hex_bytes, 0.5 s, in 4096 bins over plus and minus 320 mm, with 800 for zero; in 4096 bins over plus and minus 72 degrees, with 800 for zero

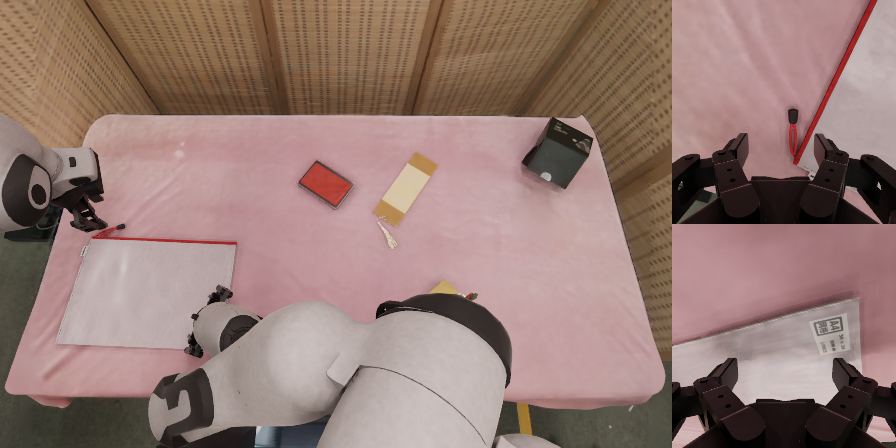R -276 848 99, -47 86 20, -37 1 -93, 85. L -519 790 324, 0 100 0, 34 0 -94, 60. Camera 870, 2 94 35, 100 -2 0

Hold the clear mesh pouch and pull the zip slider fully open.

9206F364B7F87FB8040007FE8017217FE7FF800014
